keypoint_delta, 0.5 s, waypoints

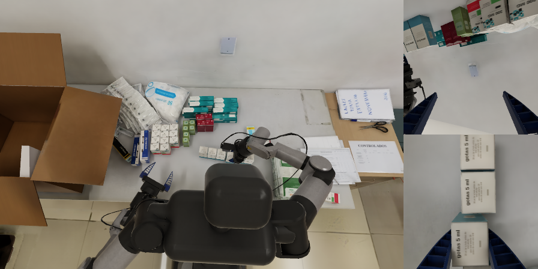R 158 1141 372, -34 94 5, 16 0 99, 41. L -212 1031 272, 41 15 90, -88 -20 43, 96. Camera 1218, -1 91 41, 100 1 0

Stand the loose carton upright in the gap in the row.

R501507511499499508498499496 L500499500496501502504503498
